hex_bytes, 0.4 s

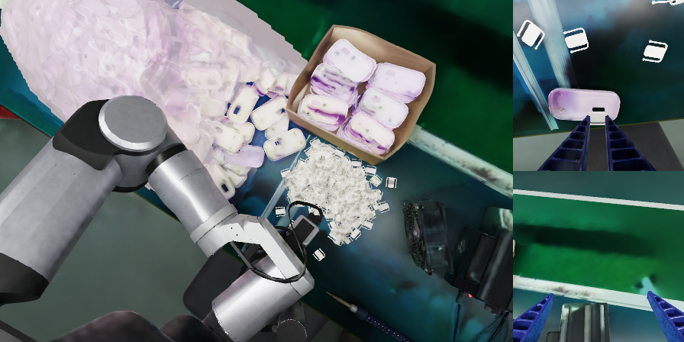R 371 510 -115, 30 57 76, 94 -2 -35, 103. L -101 718 -178, -6 100 -8, 78 -1 -62, 19. Camera 754, -19 98 1, 98 19 0

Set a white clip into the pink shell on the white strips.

8008008008008008000007927FC8448137F78BAE33
